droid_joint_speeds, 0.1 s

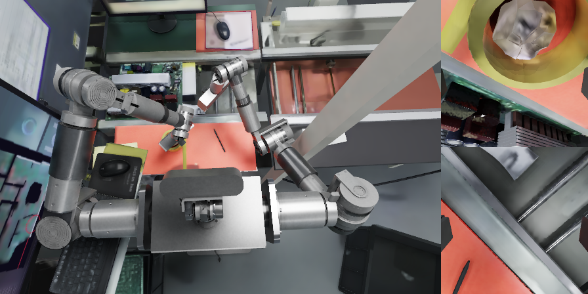R joints 154 -113 -101 -63 5 116 -20, 503 -4 223, 16 16 -97, 74 -67 1, 77. L joints 154 -109 -122 -96 82 -44 -145, 362 167 190, 33 25 -91, -67 75 -3, 79. Camera -28 -38 1248, 29 0 -96, -4 -100 -1

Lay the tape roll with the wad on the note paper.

[0.00, 0.00, 0.00, 0.00, 0.00, 0.00, 0.00, 0.06, 0.10, -0.04, 0.11, 0.09, 0.02, 0.08, 0.00, 0.00]
